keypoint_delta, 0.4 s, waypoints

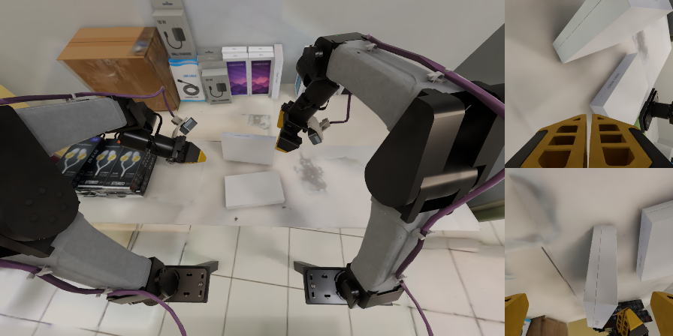R 77 411 305, -45 88 -12, -14 -21 -97, 92. L -158 433 243, 79 61 0, 59 -76 -29, 0. Camera 525, -1 90 43, 100 2 0

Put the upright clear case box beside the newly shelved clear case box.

R482513500492503482492478479 L500501500500499499500499499
